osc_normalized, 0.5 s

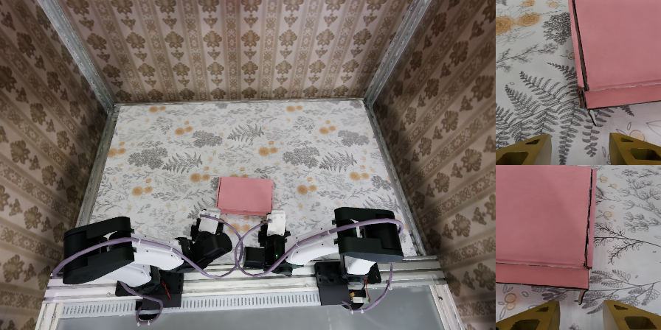R 169 -81 40, 86 -2 -51, -2 -100 0, 23. L 186 118 35, 84 -14 -52, -21 -98 -6, 30. Camera -146 25 935, 52 -3 -86, -5 -100 1

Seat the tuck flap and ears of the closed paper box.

[0.067, -0.013, -0.036, -0.087, 0.009, -0.045, 0.48, 0.060, -0.010, -0.033, 0.089, -0.016, 0.033, 0.38]
